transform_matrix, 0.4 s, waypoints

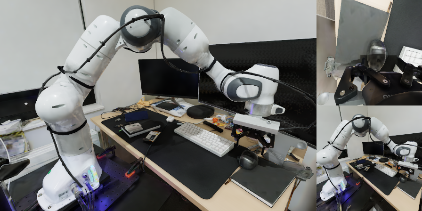R 440 -523 77, -1 3 -100, 7 100 3, 88. Camera -225 -551 489, 76 56 -33, 58 -81 -4
matrix: -0.998 0.068 -0.013 0.440 0.067 0.997 0.026 -0.523 0.015 0.026 -1.000 0.077; gripper: 0.088

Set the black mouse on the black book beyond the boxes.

matrix: -0.999 0.045 0.000 0.450 0.045 0.999 0.006 -0.533 0.000 0.006 -1.000 0.064
